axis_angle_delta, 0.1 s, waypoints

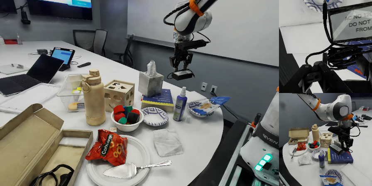R 475 -190 216, -6 -17 -98, 42 89 -18, 55. Camera 75 565 446, 63 -65 -43, -70 -71 6

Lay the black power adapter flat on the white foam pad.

position: 0.5 -6.4 -1.6; rotation: 0.14 -0.25 -0.96 3.2; gripper: 1.5
